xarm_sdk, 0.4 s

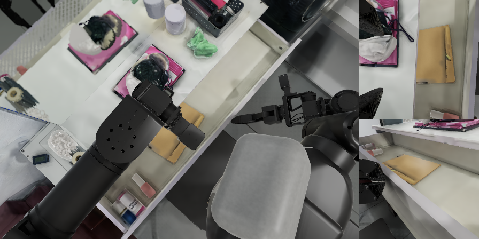R 165 -197 -46, 57 58 -59, -42 -41 -81, 0. L 377 -4 128, 17 1 -98, -4 100 0, 92. Camera 227 43 792, 11 -13 -99, -75 -66 0
right.set_servo_cartesian([164.5, -196.7, -46.2, -126.1, 0.5, -44.8])
right.set_gripper_position(0)
left.set_servo_cartesian([376.8, -3.8, 128.2, 179.8, 10.1, -177.7])
left.set_gripper_position(850)

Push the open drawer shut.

right.set_servo_cartesian([192.8, -197.2, -44.2, -125.6, 0.1, -45.1])
left.set_servo_cartesian([376.8, -3.9, 128.2, 179.7, 10.1, -177.7])
